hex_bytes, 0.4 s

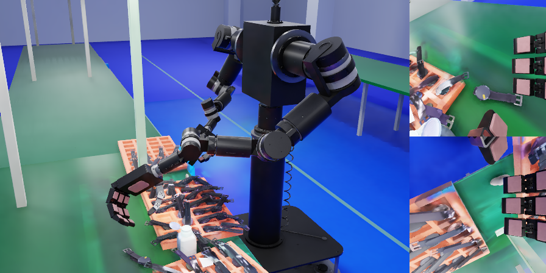R -49 859 1971, 26 77 -59, -90 -2 -43, 45, tips -26 92 160, -31 136 164, -36 158 141, -33 178 115. L -230 797 1328, 4 97 24, 79 -18 59, 62, tips -24 -98 159, -19 -161 173, -25 -184 149, -26 -201 120. Camera 945, 0 34 94, 100 0 0

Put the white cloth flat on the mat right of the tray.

7F87FE8338008008009FF8008008008008008008008008008008008007367537F87E77B77A96CD7F080A80E85178D85785278885484F78784E
